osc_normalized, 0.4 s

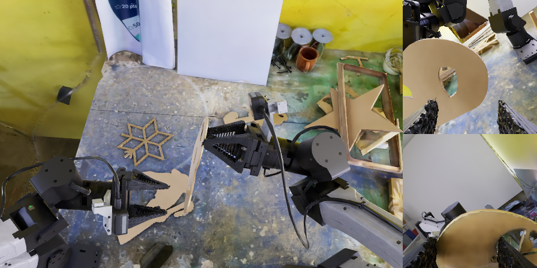R 192 -22 316, 5 98 18, 74 8 -67, 51. L 105 62 214, 6 -99 -9, -78 1 -63, 51. Camera -79 -32 834, 47 4 -88, 9 -100 0

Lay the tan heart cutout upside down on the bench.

[-0.007, -0.003, 0.007, 0.005, -0.004, -0.002, 0.77, -0.016, -0.057, -0.005, 0.025, 0.036, -0.038, -0.11]
